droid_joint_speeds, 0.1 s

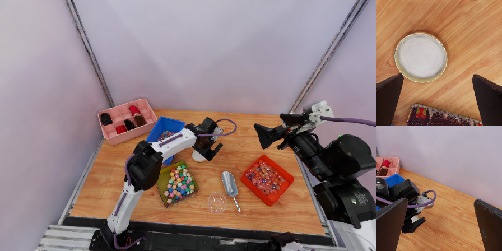R joints 14 49 71 -16 -12 -4, 281 -200 463, 89 45 9, 44 -89 10, 91. L joints -40 130 111 -43 0 1, 404 -29 71, 35 -31 -88, -65 -76 0, 91. Camera -92 31 849, 66 3 -75, 7 -100 2

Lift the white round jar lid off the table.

[0.00, 0.00, 0.00, 0.00, 0.00, 0.00, 0.00, 0.07, -0.11, -0.34, 0.26, -0.03, 0.00, 0.01]
